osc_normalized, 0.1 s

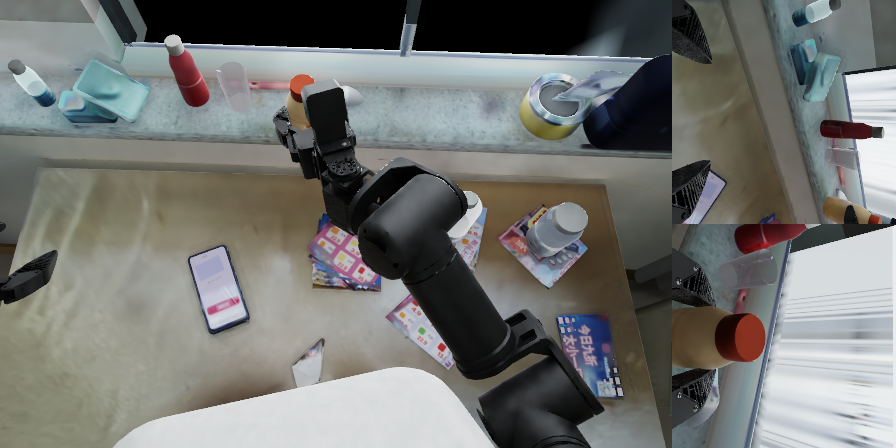R 621 62 239, 85 31 -43, 34 -94 0, 57. L 374 444 236, 74 -32 -59, -39 -92 1, 92. Camera 159 -12 895, 36 2 -93, 5 -100 0

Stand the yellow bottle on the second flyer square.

[0.004, -0.006, 0.028, -0.002, -0.005, -0.001, 0.64, 0.000, 0.000, 0.000, 0.000, 0.000, 0.000, -1.00]
